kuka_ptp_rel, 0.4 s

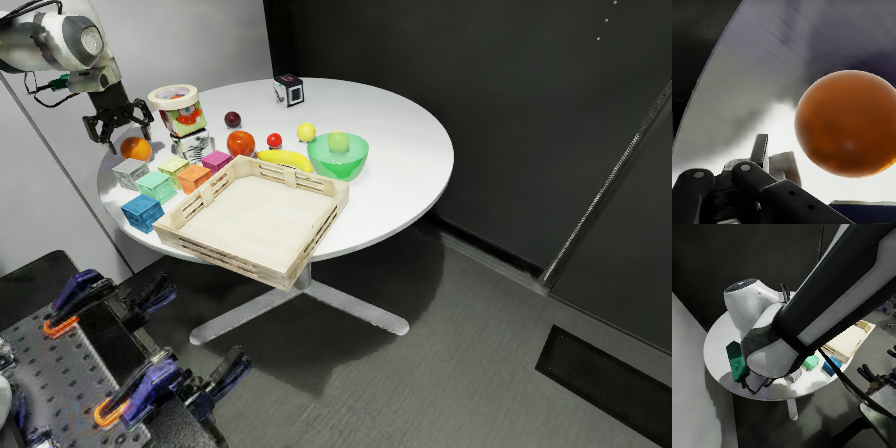R joints 42 45 6 -96 -4 141 137, 455 492 51, -1 0 -100, 100 6 -1, 88. Camera 205 -412 490, 56 48 -68, 64 -77 -1

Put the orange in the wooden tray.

PTP_REL {A1 0.09, A2 0.95, A3 -0.06, A4 0.46, A5 -0.08, A6 0.48, A7 0.07}
GRIP(88.1)
